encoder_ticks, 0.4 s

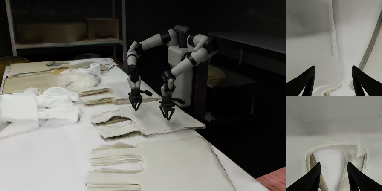R joints -72 6 -80 -84 -23 -16 -74, 378 130 110, 1 -1 -100, 4 100 -1, 39. L joints -93 78 -110 -110 -67 -48 -28, 245 322 105, 2 11 -99, 8 99 12, 53. Camera 937 1751 820, -33 -88 -34, -94 35 0
1231,2115,1143,1092,1789,1862,1203,39,995,2936,799,795,1284,1500,1727,53

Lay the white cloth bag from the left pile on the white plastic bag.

1237,2082,1148,1113,1794,1884,1189,43,1009,2935,809,844,1216,1483,1801,60
